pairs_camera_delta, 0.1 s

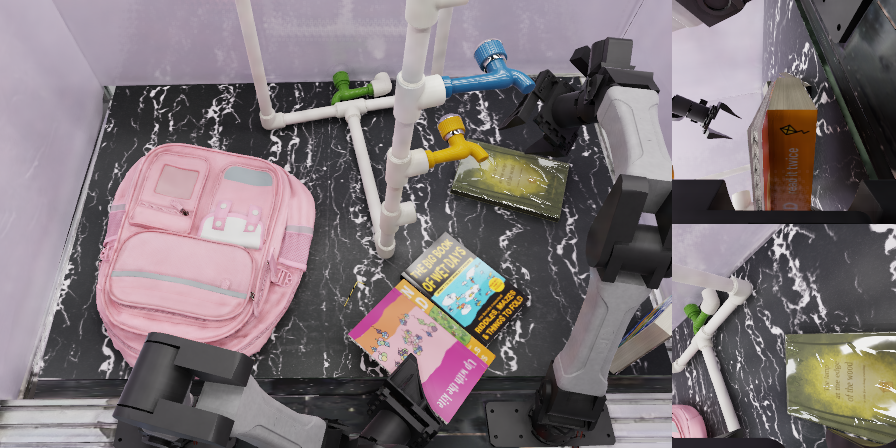R 334 -157 1015, -37 -3 93, 77 55 33, 71. L 110 222 868, 64 -49 59, -24 61 76, 30. Camera 953, -3 -51 -86

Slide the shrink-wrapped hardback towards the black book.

R: position x=+41 y=-8 z=+57 rotation rx=-7.0 ry=+15.1 rz=-7.9 grip=+1 | L: position x=+2 y=+10 z=+18 rotation rx=+1.3 ry=+3.1 rz=-9.2 grip=-30
